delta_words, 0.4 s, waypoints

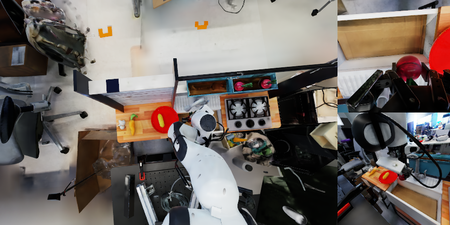R 142 948 46, -5 99 10, -100 -5 -3, 51. Camera 1143, 0 100 9, 100 0 0

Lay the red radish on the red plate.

R left 107 down 2 away 1 tipaway 1 cw 5 tipleft 1 close 40
